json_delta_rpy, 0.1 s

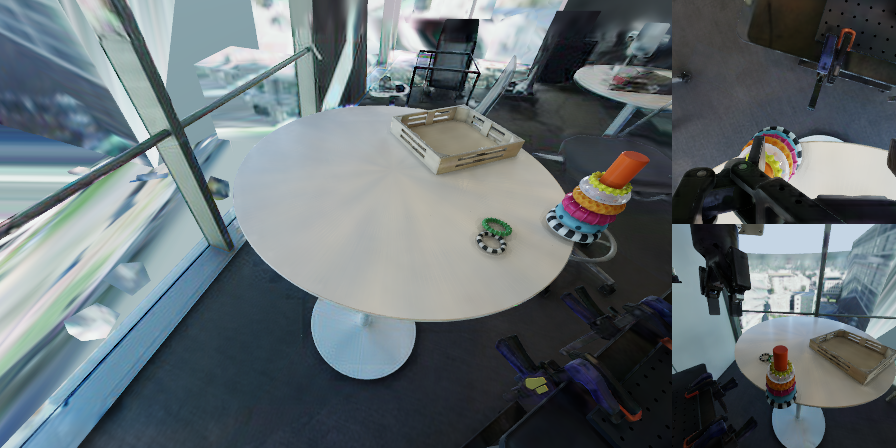R 299 -109 288, -20 -21 -96, -28 95 -15, 88. Camera 282 521 461, 61 -33 -72, -48 -88 1

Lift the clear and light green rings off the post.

{"arm": {"position": {"x": 10.7, "y": 2.3, "z": -3.7}, "rotation": {"roll": -0.6, "pitch": 1.8, "yaw": 2.5}}}
